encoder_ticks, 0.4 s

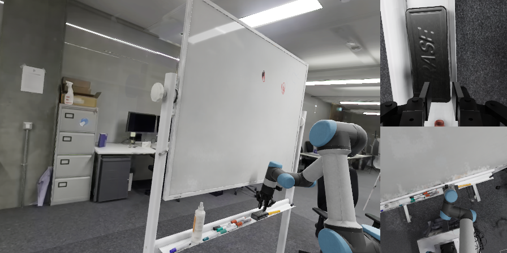R joints -210 -70 116 -143 -86 62, 554 -142 71, 15 -1 -99, -99 3 -15, 22. Camera -117 1057 576, 78 -62 -5, -61 -78 14
-338,1252,3363,419,1069,2757,22

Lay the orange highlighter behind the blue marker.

-475,1317,3249,483,1079,2649,27
